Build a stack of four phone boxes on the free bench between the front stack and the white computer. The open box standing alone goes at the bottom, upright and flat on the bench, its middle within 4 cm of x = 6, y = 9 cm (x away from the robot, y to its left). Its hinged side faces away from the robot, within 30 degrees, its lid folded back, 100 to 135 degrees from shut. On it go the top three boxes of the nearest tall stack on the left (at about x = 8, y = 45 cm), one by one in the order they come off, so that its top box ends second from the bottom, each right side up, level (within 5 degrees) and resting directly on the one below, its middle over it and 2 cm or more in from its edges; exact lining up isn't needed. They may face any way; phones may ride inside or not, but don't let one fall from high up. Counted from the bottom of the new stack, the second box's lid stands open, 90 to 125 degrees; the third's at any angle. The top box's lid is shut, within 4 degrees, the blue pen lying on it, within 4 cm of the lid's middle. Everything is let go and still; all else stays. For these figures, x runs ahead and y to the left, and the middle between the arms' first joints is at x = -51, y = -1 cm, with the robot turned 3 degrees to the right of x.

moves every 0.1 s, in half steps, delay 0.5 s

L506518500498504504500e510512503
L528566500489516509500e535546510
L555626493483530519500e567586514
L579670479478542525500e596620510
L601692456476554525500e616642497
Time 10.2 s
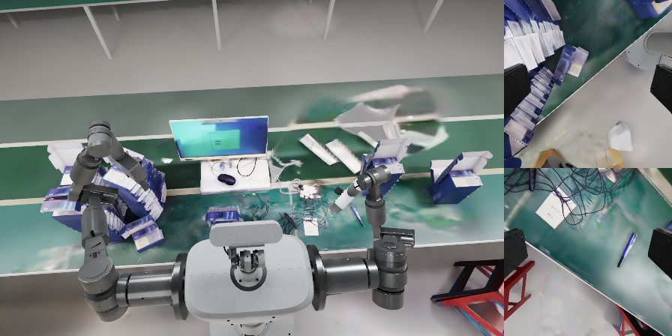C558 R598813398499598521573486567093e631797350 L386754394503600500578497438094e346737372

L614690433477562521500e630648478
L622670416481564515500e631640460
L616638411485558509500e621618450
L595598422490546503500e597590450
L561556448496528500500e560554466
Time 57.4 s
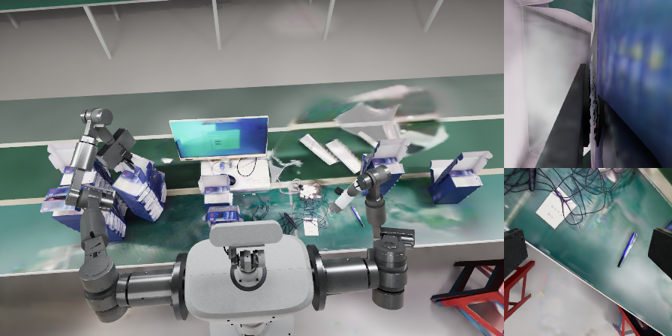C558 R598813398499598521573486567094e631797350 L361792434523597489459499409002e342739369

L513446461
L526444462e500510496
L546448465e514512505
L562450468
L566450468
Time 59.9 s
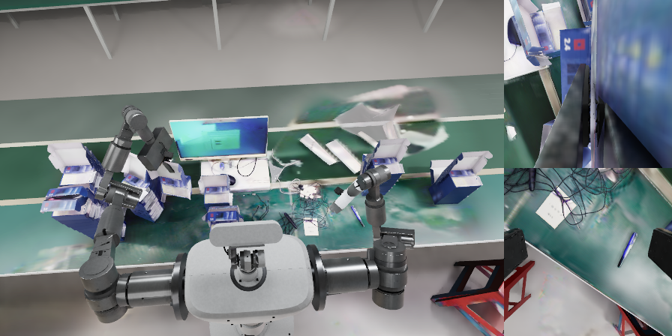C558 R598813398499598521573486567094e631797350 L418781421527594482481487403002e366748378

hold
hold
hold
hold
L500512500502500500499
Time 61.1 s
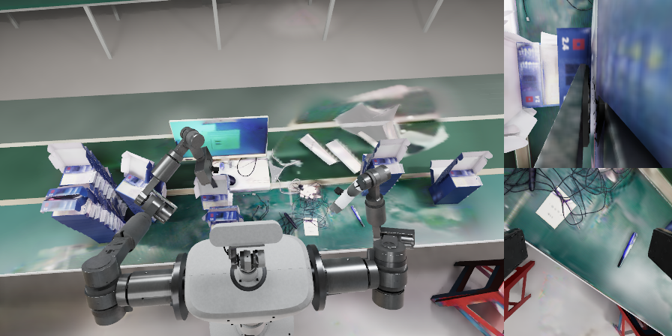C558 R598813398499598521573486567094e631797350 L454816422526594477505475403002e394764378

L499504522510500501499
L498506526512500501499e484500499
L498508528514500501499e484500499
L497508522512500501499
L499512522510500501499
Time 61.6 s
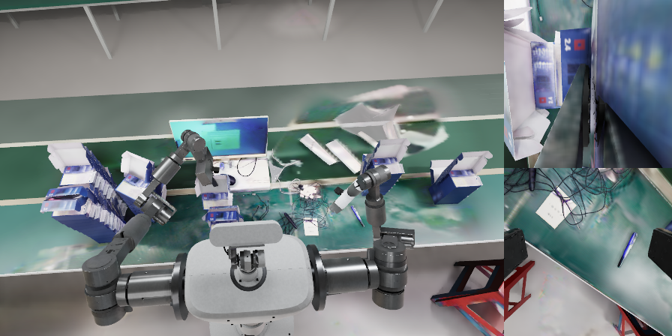C558 R598813398499598521573486567094e631797350 L454818426526595483505482402002e393765377

L498516524510500501499
L498516524510500501499
L499514520508500501499
L499516518506500500499
L499520518508500501499
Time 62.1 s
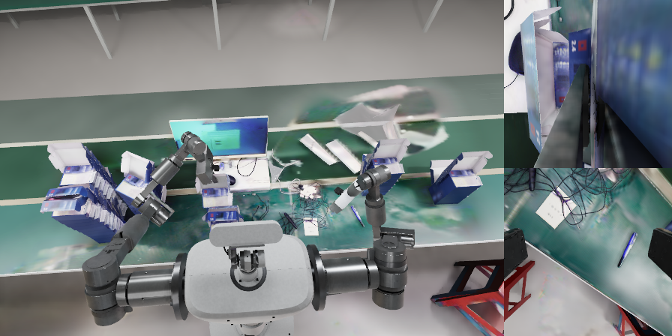C558 R598813398499598521573486567094e631797350 L453820432526596494505492400002e391766377

L499522518508500501499
L499520514506500500499
L499520514506500500499
L499522516506500500499
L497522514506500500499
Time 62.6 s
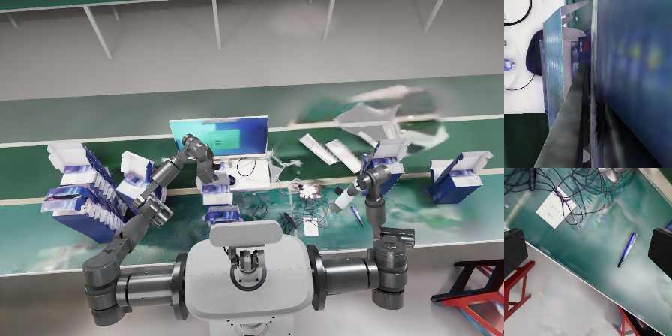C558 R598813398499598521573486567094e631797350 L453825439525597502505501400002e390767376

L499514508
L500508504
L500504502500500500517
L500502500500500500517
L500500500500500500507
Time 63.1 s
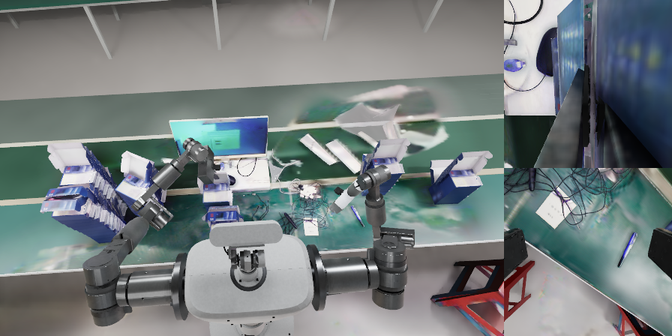C558 R598813398499598521573486567094e631797350 L453830443525597508505507400002e390770374

hold
hold
hold
L501500486496500500507
L504502476494500500507
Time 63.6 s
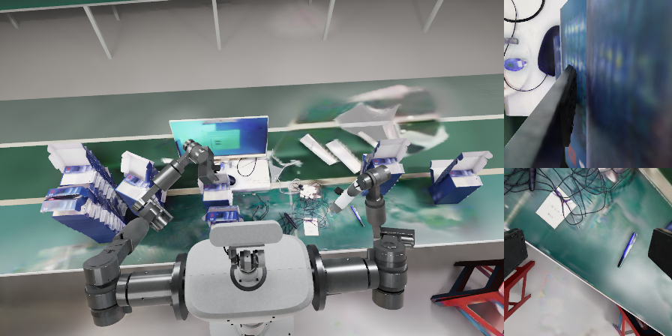C558 R598813398499598521573486567094e631797350 L453831443525596508505507400018e390770374

L506502472494500500500
L506502476
L504504476496500500506
L504506474494500500506
L504506472
L504506476496500500500
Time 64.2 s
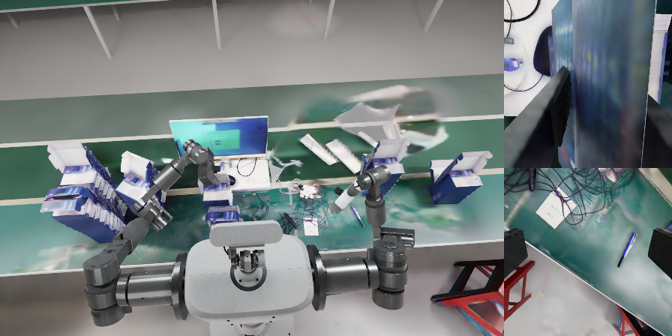C558 R598813398499598521573486567094e631797350 L453831441525597506505505400025e390771374

L501510478
L501514478
L502516476
L501512480
L499516482
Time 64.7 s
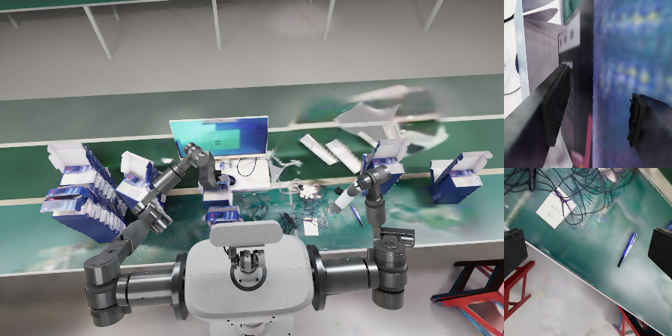C558 R598813398499598521573486567094e631797350 L455832434525597503505502400030e389774372

L499518482
L501518484
L501516486
L501512488
L499512492
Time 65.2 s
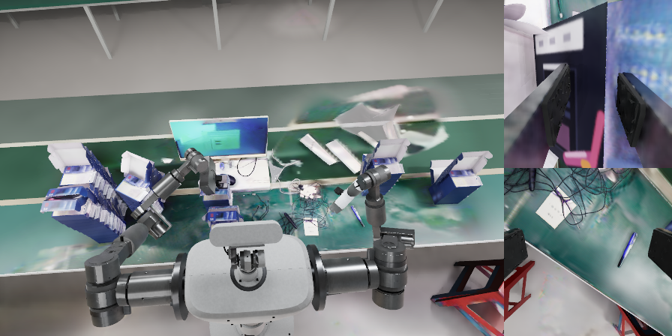C558 R598813398499598521573486567094e631797350 L455836428526597501504500400030e388778369

L498514494
L500514494
L500512494
L500510494
L500510496
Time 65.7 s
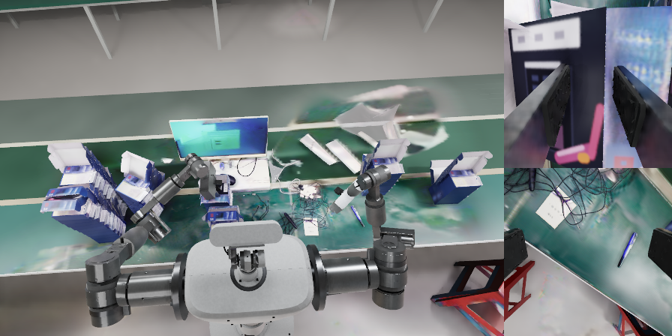C558 R598813398499598521573486567094e631797350 L455839425525597501504500400030e387781366

L500510496
L500508496
L500508496
L500504498
L500504498
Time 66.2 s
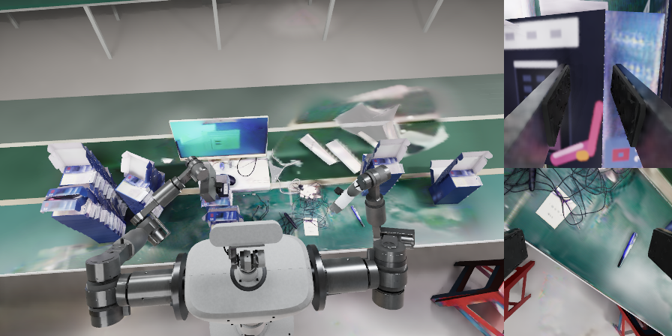C558 R598813398499598521573486567094e631797350 L455842423525597501504500400030e386783365

L500506498
L500506498
L498504500
L498504500
L500506498
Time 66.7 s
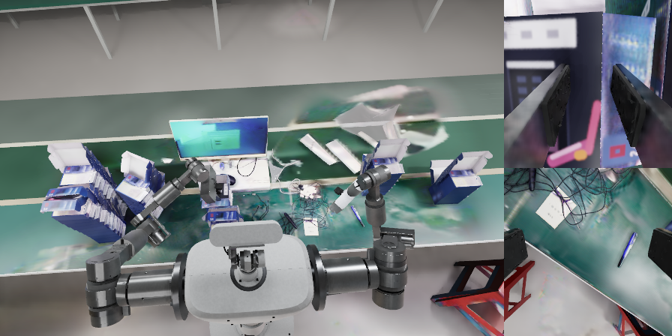C558 R598813398499598521573486567094e631797350 L455844423525597501504500400030e386784364

L500506498
L500504498
L500504500
L500504500
L500506500
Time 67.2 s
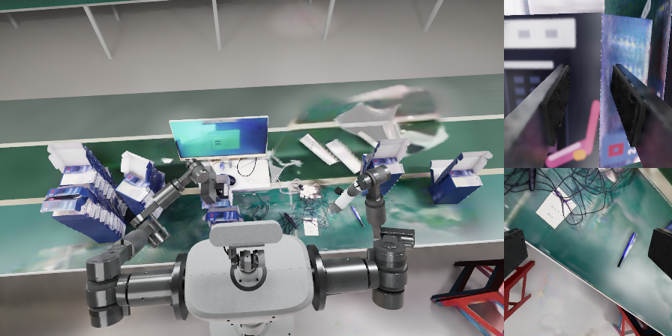C558 R598813398499598521573486567094e631797350 L455845422525597501505500400030e386785363

L500506500
L498504498
hold
hold
hold
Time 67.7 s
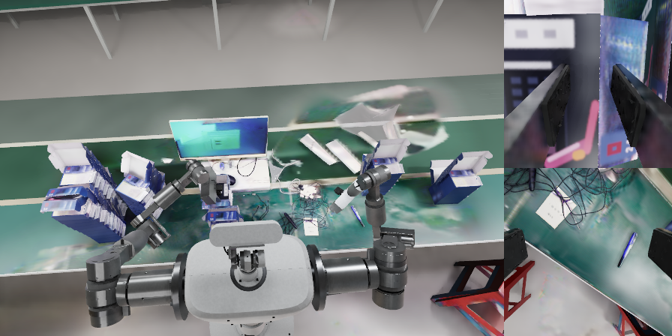C558 R598813398499598521573486567094e631797350 L455846422525597501504500400030e386785363

hold
L496468500500500500512
L490434501500500500512
L470428504500500500514
L450438503500500500510
L442442504500500500513
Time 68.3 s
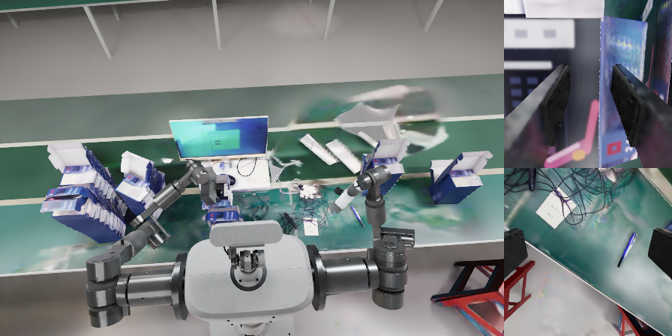C558 R598813398499598521573486567094e631797350 L455847422526597501504500400030e386785363

L442442504500500500510
L442442504502500500514
L442442502502498500511
L442442502500498500514
L442442504500500500510
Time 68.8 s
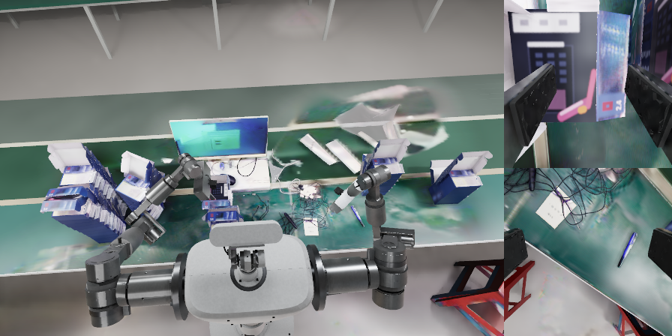C558 R598813398499598521573486567094e631797350 L448833422525597501504500400056e380781365

L442442504500500500513
L442442504500500500511
L466466502
L490490501
hold
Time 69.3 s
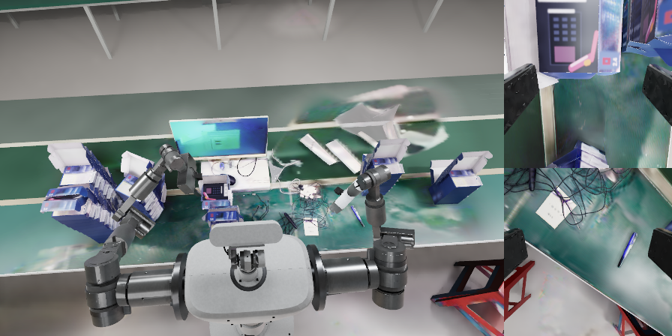C558 R598813398499598521573486567094e631797350 L433817423526597502505500400082e370775367

hold
R498502504500500502500e498502496
R495510518501500510500e497510486
R494522536503500518500e492520469
R499538550504504524500e489528455
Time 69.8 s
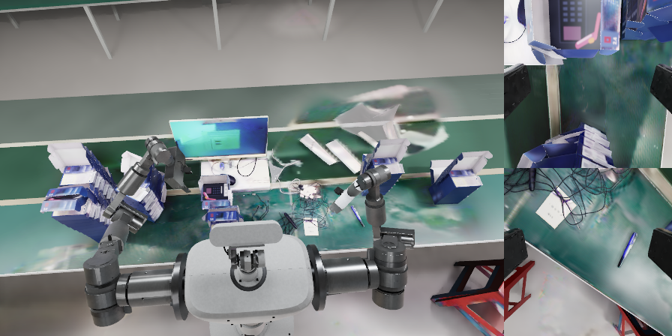C558 R598813398499598521573486567094e631798349 L423808424525597502505501400094e363769368

R510552559506508528500e486534443
R532566562508510529500e484536433
R556584560510516525500e485536425
R583602547511522521500e485534419
R606618529509524515500e485530415
R622630504507524508500e485526417
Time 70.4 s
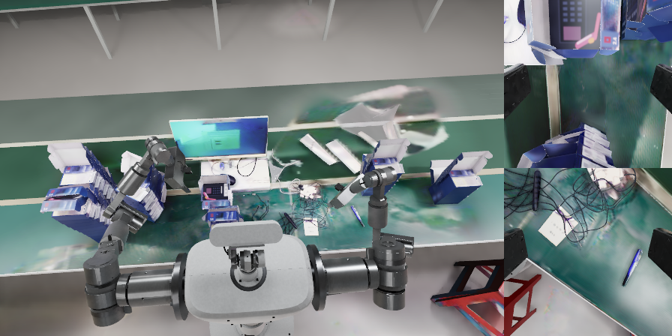C558 R597818407485596525575495566094e630801343 L423808424525597502505501400094e363769368

R628634480506524502500e487520419
R623630460502524498500e491516425
R609612449500522496500e492510437
R583586449498516496500e493506453
R548552465498508496500e498502474
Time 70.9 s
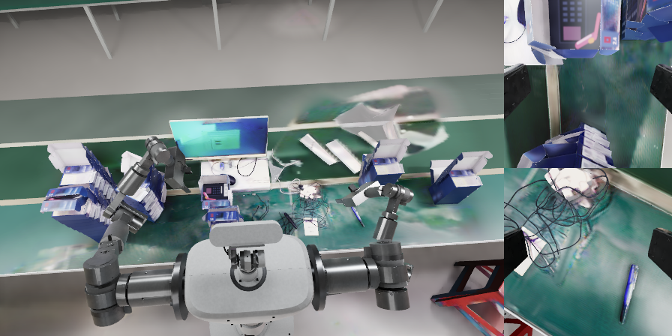C558 R618843420473588538585503553094e626810324 L423808424525597502505501400094e363769368

R517518487e499500490
R504502498
hold
hold
hold
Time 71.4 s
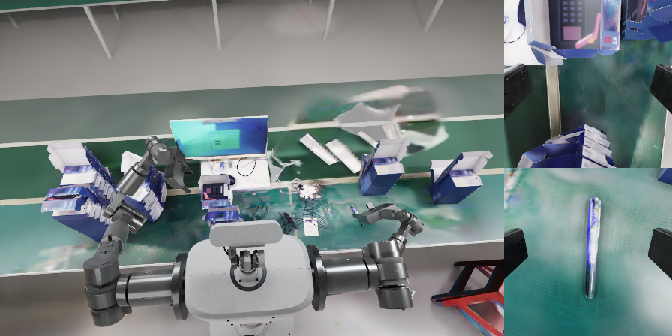C558 R645871410482588543593500538093e624813308 L423808424525597502505501400094e363769368

R498510506500502502477
R495522510500502502477
R493526514500502500491
R495518510
R495518510500502500475
R495522512500502500476
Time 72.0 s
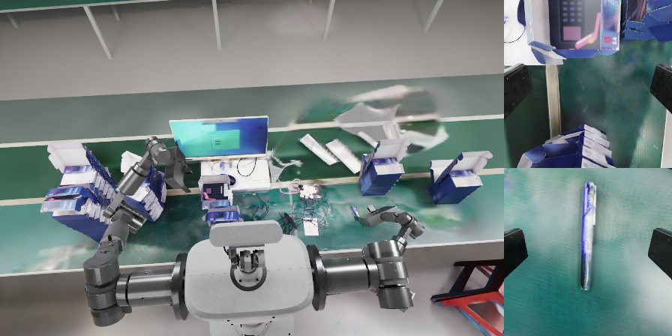C558 R646873409483589543593500537087e623813307 L423808424525597502505501400094e363769368

R493524512500502500491
R495518510
R497518510500502500477
R497522510500504500478
R495526512500502500491
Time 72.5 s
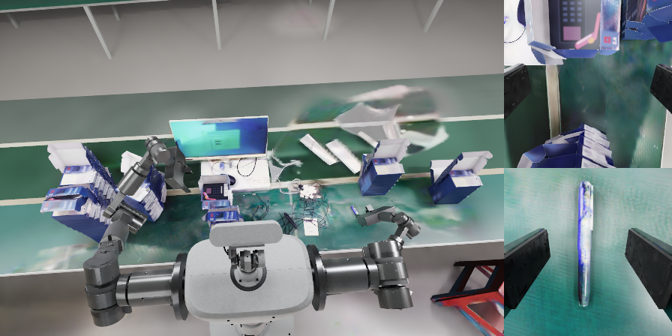C558 R646878412483588544594501535054e621814309 L423808424525597502505501400094e363769368

R495516508
R498510502500500500493
R500514500500500500494
R500510500500500500475
R500502500500502500476
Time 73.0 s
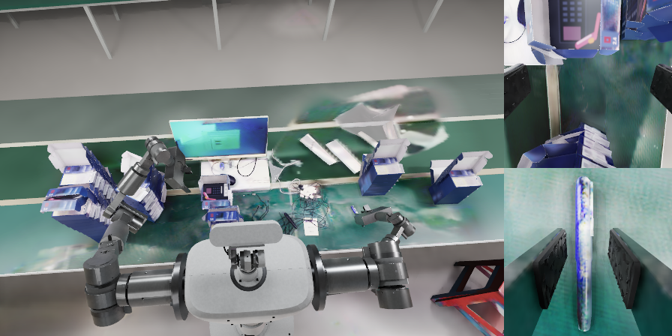C558 R645884415484588544595500533030e619814311 L423808424525597502505501400094e363769368

R500500500500500500489
R500500500500500500489
R500500500500500500489
R494462500
R488424499
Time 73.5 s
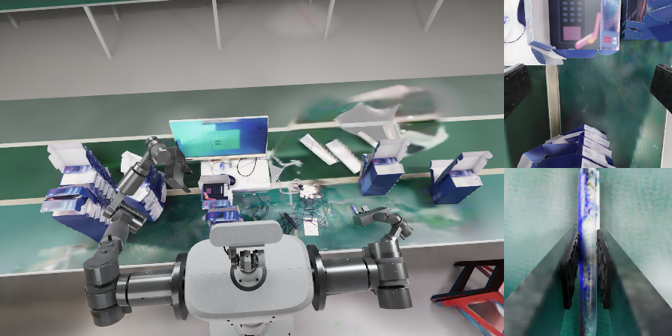C558 R644887415484588544595501533012e619814312 L423808424525597502505501400094e363769368

R466420504500498500490
R446430505500494500490
R437436506500494500490
R433438508500494500490
R431438510500494500490
R433436510500494500490
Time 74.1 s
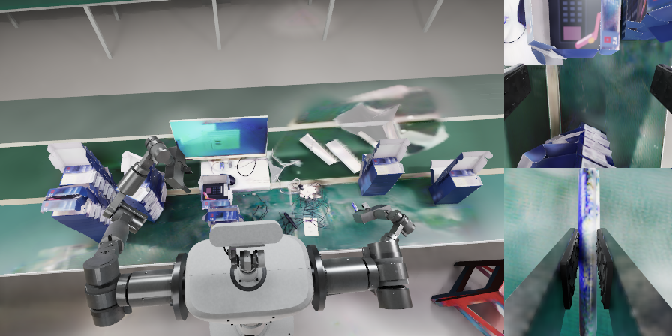C558 R642877415484588544595501533012e618814311 L423808424525597502505501400094e363769368

R433436508500494500490
R433436508500494500490
R433438508500494500490
R433438510502494500490
R431436510502492500490
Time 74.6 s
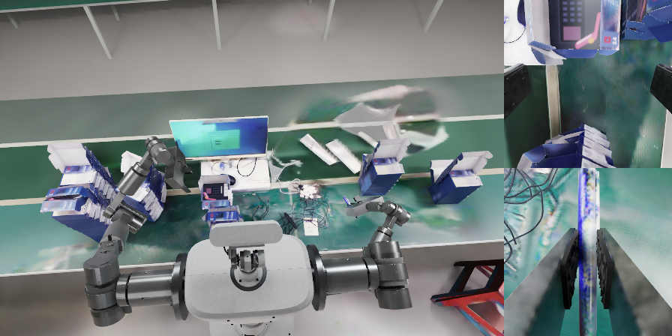C558 R624858417482588543593501538012e613815315 L423808424525597502505501400094e363769368

R431436508500492500490
R433436510
R433436510500494500490
R433436510500492500490
R433434510502494500490
